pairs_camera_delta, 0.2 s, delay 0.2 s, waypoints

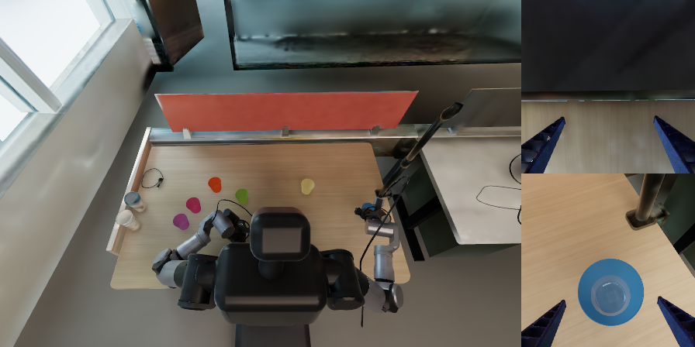R 588 205 1281, 26 -18 95, 94 27 -20, 103. L -73 361 1258, 40 51 76, -2 84 -55, 103. Camera 1294, -3 -54 -84

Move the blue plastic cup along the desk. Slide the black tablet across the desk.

R: position x=+2 y=-1 z=+11 rotation rx=-0.1 ry=-0.1 rz=-0.3 | L: position x=+2 y=+8 z=+10 rotation rx=-0.2 ry=+0.0 rz=-0.1
